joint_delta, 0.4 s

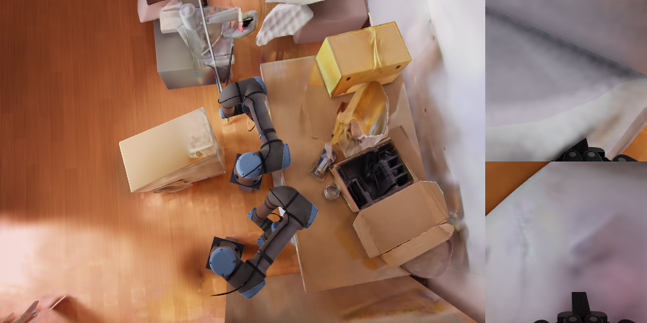R joints -26 -188 -105 -110 -84 71, 312 56 291, 39 62 -69, -1 75 67, 1. L joints 31 -194 -70 -71 60 143, 77 613 290, 85 -41 -34, -28 -89 37, 0. Camera 36 -20 2498, -5 17 -98, 97 26 0

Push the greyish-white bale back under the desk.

R497498514510520500499 L486496507495478502501
